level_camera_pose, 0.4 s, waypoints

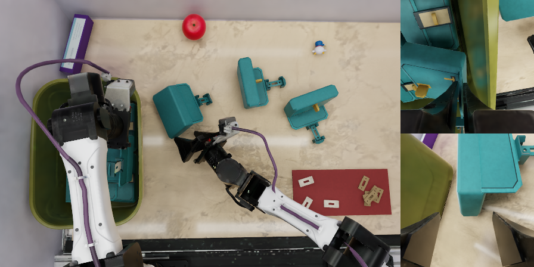R -3 792 86, -58 29 77, 71 63 30, 75. L -166 707 63, 12 99 11, 99 -11 -9, 3. Camera 870, 4 99 12, 100 -4 0
R499698271442529577571563530075 L458677266512599511599489491003

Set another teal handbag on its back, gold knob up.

R499698271443529577572563529075 L459682257514599496599486501000
